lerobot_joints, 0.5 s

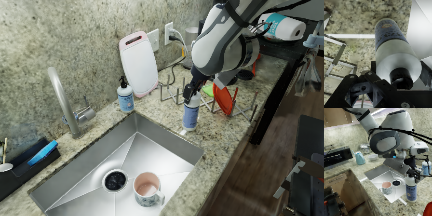R joints -13 30 -4 -125 18 167 -27, 575 -191 315, 21 -3 -98, 13 99 0, 65. Camera 369 401 795, 37 -66 -65, -87 -49 0
{"j1.pos": -12.9, "j2.pos": 30.5, "j3.pos": -4.2, "j4.pos": -124.7, "j5.pos": 18.4, "j6.pos": 167.3, "j7.pos": -27.2, "grip.pos": 74}

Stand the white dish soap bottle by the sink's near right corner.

{"j1.pos": -12.9, "j2.pos": 29.9, "j3.pos": -4.3, "j4.pos": -125.2, "j5.pos": 18.3, "j6.pos": 167.2, "j7.pos": -27.2, "grip.pos": 25}
